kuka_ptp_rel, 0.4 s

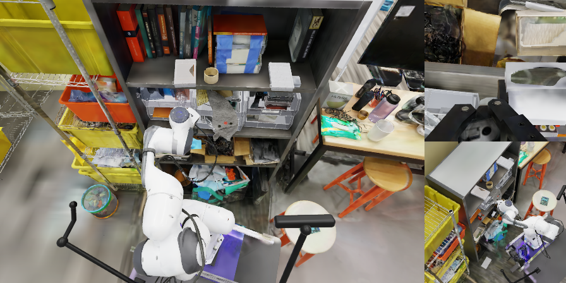R joints 3 -51 26 -149 27 123 -11, 337 230 276, 32 18 -93, -41 91 4, 54. Camera -240 -116 1232, 52 17 -84, 32 -95 0

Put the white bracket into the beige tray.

PTP_REL {A1 11.63, A2 8.30, A3 -7.78, A4 -0.78, A5 1.44, A6 8.15, A7 3.07}
GRIP(13.5)
